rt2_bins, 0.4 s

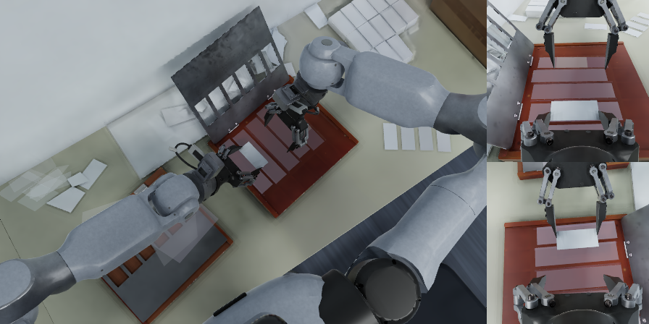R 390 -309 86, -3 34 -94, 100 9 0, 89. L 389 -227 60, 11 -73 -68, -99 -15 0, 74. Camera 107 -22 1222, 23 -15 -96, -55 -84 0

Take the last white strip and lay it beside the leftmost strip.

0 129 149 127 128 128 135 0 127 134 132 128 128 128 75
